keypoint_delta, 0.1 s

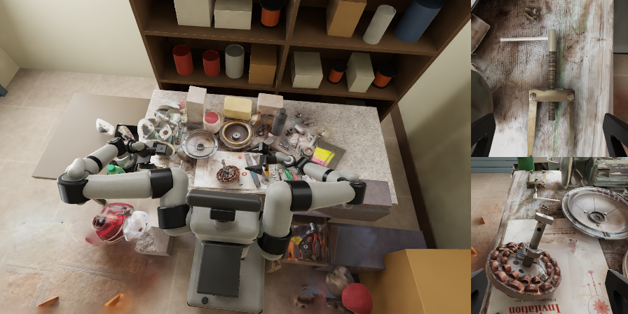R 74 1030 549, -95 31 9, 10 0 100, 89. L -348 1056 551, 37 93 0, -7 2 -100, 82. Camera 1178, 1 88 48, 100 -2 0

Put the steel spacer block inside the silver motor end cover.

R497498501501500494501500503 L500500500503499494504500503
